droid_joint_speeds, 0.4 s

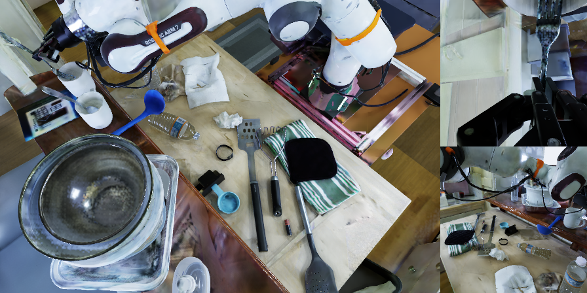R joints -23 45 -14 -68 25 172 -15, 785 -517 336, 71 -49 -51, 56 83 0, 10. Camera 784 248 917, -29 -34 -89, -75 66 0

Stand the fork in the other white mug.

[-0.04, 0.01, 0.08, -0.10, 0.02, 0.11, -0.04, 1.00]
